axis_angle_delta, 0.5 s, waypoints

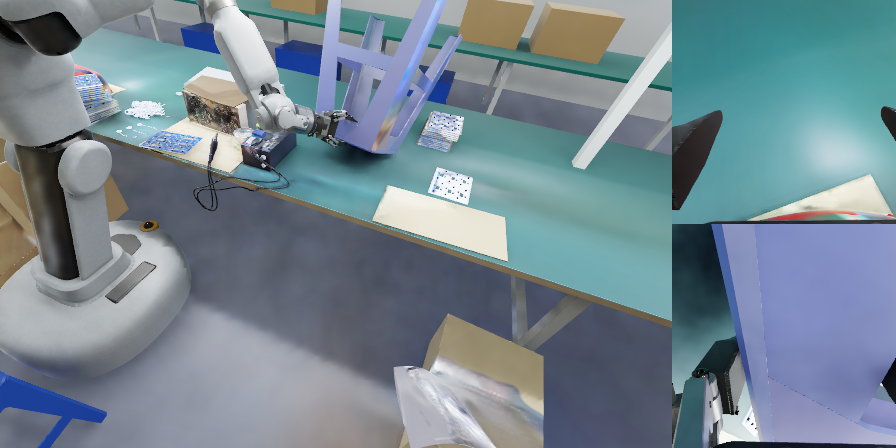R 434 -766 119, 77 -51 -39, 40 -9 91, 69. L 541 455 218, 77 -30 -56, -36 -93 1, 98. Camera -459 -1032 590, 69 22 -69, 37 -92 8

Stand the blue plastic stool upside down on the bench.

right position: -1.2 0.6 -5.5; rotation: 0.58 0.81 0.13 2.0; gripper: 9.8
